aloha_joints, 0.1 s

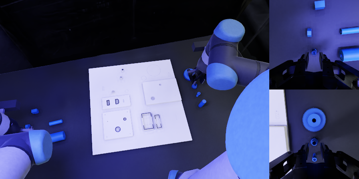R joints -210 -80 127 -137 -90 -23, 446 -355 60, 0 0 -100, -12 -99 0, 27. L joints -186 -87 136 -139 -90 1, 389 346 55, 0 0 -100, -12 -99 0, 25. Camera 146 8 748, 43 -12 -90, -26 -97 1
[-3.247, -1.519, 2.380, -2.429, -1.566, 0.022, 0.29, -3.670, -1.402, 2.222, -2.391, -1.574, -0.406, 0.32]

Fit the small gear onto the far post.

[-3.247, -1.480, 2.397, -2.485, -1.566, 0.022, 0.29, -3.668, -1.373, 2.237, -2.436, -1.574, -0.404, 0.32]
